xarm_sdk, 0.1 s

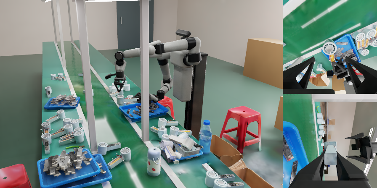R 413 39 157, 99 17 -1, 1 0 100, 27. L 509 16 248, 0 -1 -100, -43 -90 0, 89. Camera 952 1704 839, -32 -88 -34, -94 34 0
right.set_servo_cartesian([413.3, 39.0, 156.9, 90.3, -0.2, 99.8])
right.set_gripper_position(253)
left.set_servo_cartesian([508.6, 15.9, 247.8, 179.8, -0.3, -25.4])
left.set_gripper_position(842)

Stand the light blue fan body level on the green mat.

right.set_gripper_position(149)
left.set_servo_cartesian([508.7, 16.1, 219.6, 180.9, 0.3, -25.4])
left.set_gripper_position(848)
